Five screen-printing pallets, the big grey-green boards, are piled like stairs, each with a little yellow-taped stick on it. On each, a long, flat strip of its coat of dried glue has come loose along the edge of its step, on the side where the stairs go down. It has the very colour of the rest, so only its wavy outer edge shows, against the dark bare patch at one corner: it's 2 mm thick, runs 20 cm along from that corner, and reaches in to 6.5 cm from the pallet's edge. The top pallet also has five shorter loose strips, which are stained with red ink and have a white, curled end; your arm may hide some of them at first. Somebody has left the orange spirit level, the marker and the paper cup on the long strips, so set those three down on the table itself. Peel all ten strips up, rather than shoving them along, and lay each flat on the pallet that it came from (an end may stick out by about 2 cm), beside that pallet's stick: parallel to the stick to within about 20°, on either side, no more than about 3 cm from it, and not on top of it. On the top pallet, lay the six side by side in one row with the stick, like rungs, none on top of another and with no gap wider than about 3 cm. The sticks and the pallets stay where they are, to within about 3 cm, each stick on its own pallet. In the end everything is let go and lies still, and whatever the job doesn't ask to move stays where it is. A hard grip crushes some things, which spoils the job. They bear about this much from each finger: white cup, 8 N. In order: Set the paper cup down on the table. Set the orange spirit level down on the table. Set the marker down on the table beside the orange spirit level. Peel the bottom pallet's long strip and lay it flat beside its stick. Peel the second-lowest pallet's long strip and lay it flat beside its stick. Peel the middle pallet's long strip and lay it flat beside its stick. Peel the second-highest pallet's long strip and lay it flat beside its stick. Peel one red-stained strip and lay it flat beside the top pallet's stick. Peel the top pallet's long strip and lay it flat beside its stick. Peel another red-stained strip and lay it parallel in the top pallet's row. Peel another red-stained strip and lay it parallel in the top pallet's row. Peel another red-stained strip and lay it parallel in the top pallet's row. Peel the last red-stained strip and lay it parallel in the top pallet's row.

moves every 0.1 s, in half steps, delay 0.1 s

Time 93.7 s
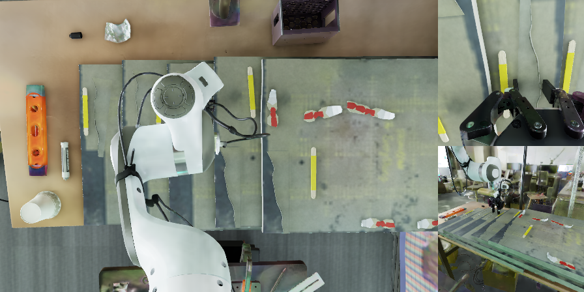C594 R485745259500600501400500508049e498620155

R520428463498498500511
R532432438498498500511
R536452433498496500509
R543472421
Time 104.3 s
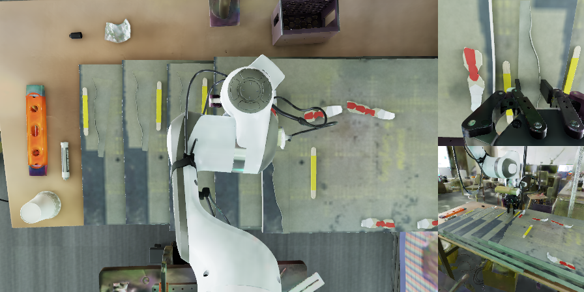C594 R516739260501600500400501498038e507619154

R487504509
R487500509
R487498509
R487500509
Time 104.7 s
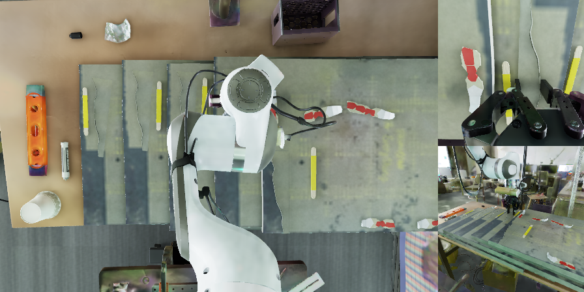C594 R515740261501600500400501498038e507620155

R490500505
R494502502
hold
hold
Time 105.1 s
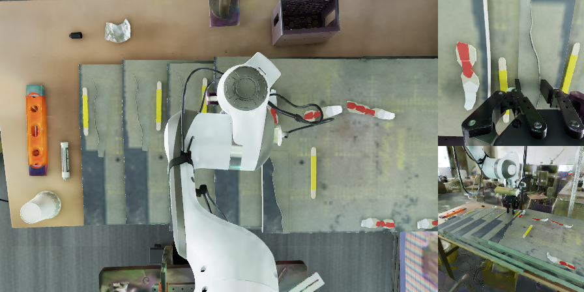C594 R514740262501600500400501497038e506620155

R500498496
R500498496
R502498494
R502498496
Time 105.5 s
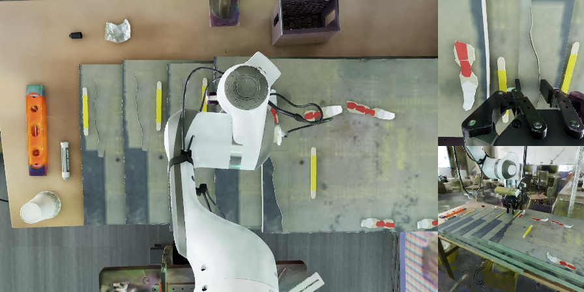C594 R514740262500600500400500497038e506621155

R502498496
R502498498
R502498498
R502498498
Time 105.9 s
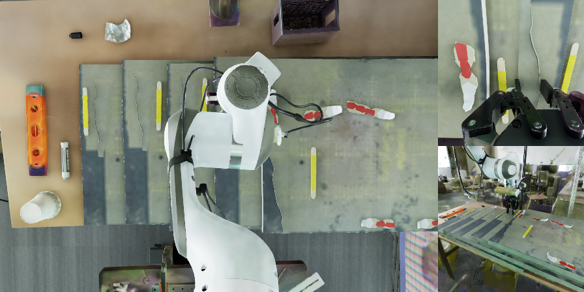C594 R514740262500600499400500497038e506621155

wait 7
R500496498500500500514
R500494498500500500510
R502464498500500500510
R504436500
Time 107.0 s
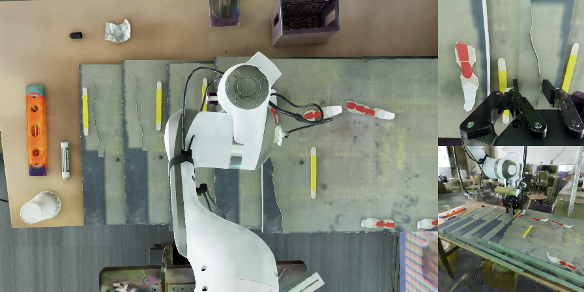C594 R514740262500600499400500497046e506620155

R526418504
R549410507
R573432511502498500500
R587456514
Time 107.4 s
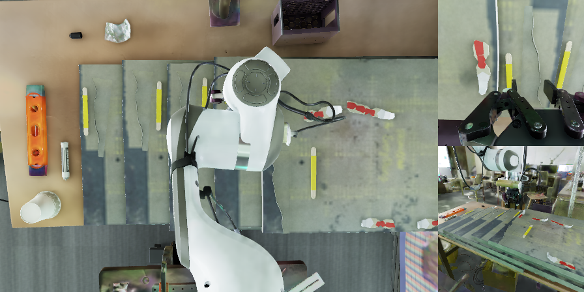C594 R518729263500600500400500497049e507618152

R585478516
R575504517
R559520520
R544530521
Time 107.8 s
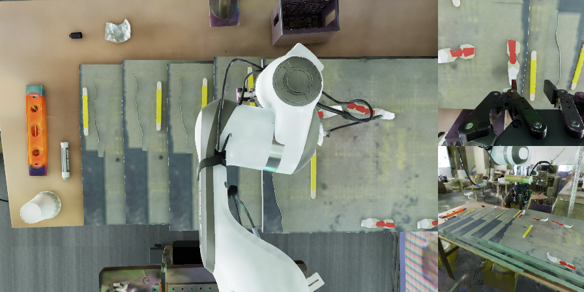C594 R531723263500600500400500497049e511617151

R525540520
R513544519
R505542518
R503538518
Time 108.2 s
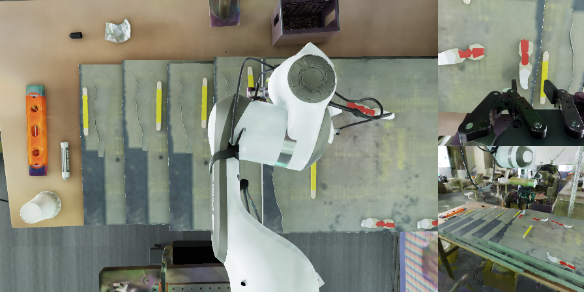C594 R535727263500600499400500497049e513619153

R505534520
R505532520
R505532522
R507532522
